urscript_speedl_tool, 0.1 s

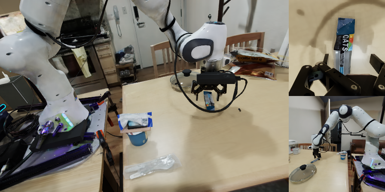R 231 455 580, -2 100 1, -97 -2 24, 88. Camera 475, -10 54 83, 98 17 0

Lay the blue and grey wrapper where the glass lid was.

speedl(in_tool([0.000, 0.000, 0.000, 0.00, 0.00, 0.00]), a=5)
rq_move(1)
